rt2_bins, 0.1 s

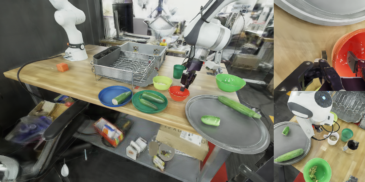R 597 -4 49, -9 29 -95, -29 91 31, 41. Camera 174 518 436, 74 -39 -55, -46 -89 2

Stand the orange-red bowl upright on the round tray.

0 128 128 128 128 128 128 254
